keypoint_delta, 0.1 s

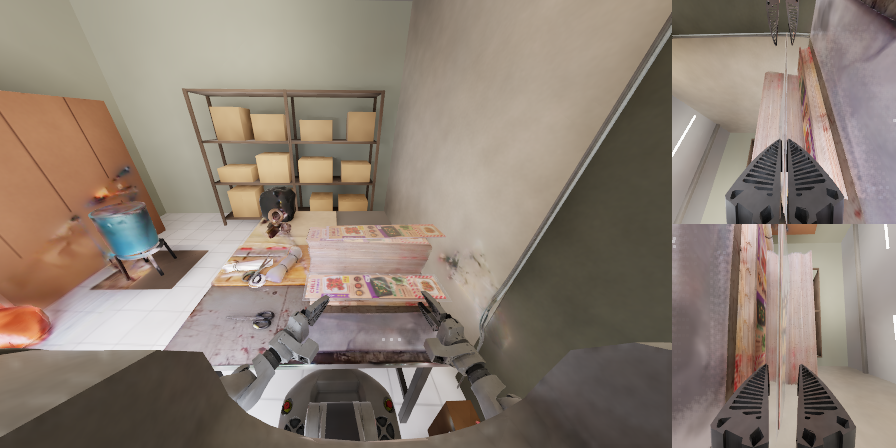R 340 596 503, -18 1 98, 1 -100 1, 52. L -36 601 506, 59 -3 81, 1 100 3, 8. Base. Camera 718, 0 47 88, 100 -1 0

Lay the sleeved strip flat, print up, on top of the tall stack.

R498506499500502499500502501 L500500500500492500500508500 B500500500
